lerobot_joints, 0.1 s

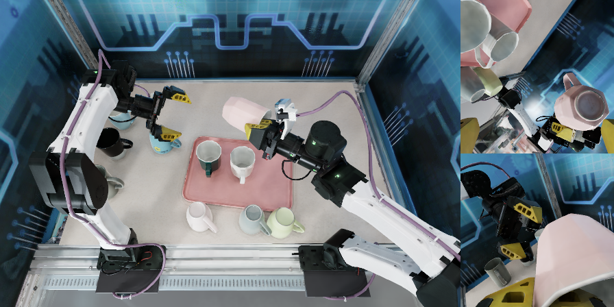R joints 36 58 43 12 -20 19, 260 -44 332, 55 83 -5, 77 -53 -35, 6. L joints -2 101 96 -77 64 -45, 330 139 277, 2 -89 -45, 59 -36 72, 93. Camera -115 0 850, 50 1 -87, 0 -100 -1
{"right_j1.pos": 35.9, "right_j2.pos": 58.1, "right_j3.pos": 43.1, "right_j4.pos": 12.2, "right_j5.pos": -20.3, "right_j6.pos": 19.4, "right_grip.pos": 6, "left_j1.pos": -2.4, "left_j2.pos": 100.6, "left_j3.pos": 96.3, "left_j4.pos": -77.4, "left_j5.pos": 63.5, "left_j6.pos": -44.9, "left_grip.pos": 100}

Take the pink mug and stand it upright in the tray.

{"right_j1.pos": 35.8, "right_j2.pos": 54.9, "right_j3.pos": 51.4, "right_j4.pos": -8.3, "right_j5.pos": -10.9, "right_j6.pos": 26.7, "right_grip.pos": 0, "left_j1.pos": -1.7, "left_j2.pos": 97.3, "left_j3.pos": 91.7, "left_j4.pos": -73.6, "left_j5.pos": 58.0, "left_j6.pos": -40.6, "left_grip.pos": 100}
